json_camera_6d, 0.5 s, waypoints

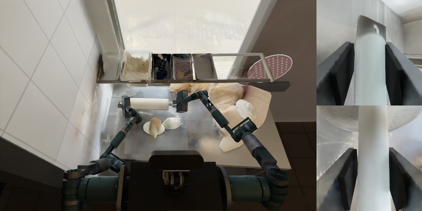R 126 -6 1449, -40 19 90, 6 -97 24, 25. L -286 -16 1511, -40 -22 89, 0 -97 -24, 25. Camera 1322, -2 -53 -85
{"right": {"position": [0.126, -0.006, 1.449], "rotation": [-0.915, -0.144, -0.376, 0.056, -0.970, 0.236], "gripper": 0.025}, "left": {"position": [-0.286, -0.016, 1.511], "rotation": [-0.914, 0.100, -0.392, -0.003, -0.971, -0.240], "gripper": 0.025}}

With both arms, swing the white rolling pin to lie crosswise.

{"right": {"position": [0.128, 0.014, 1.480], "rotation": [-0.889, -0.182, -0.420, 0.087, -0.968, 0.235], "gripper": 0.000}, "left": {"position": [-0.286, -0.012, 1.520], "rotation": [-0.899, 0.067, -0.432, 0.047, -0.968, -0.248], "gripper": 0.000}}
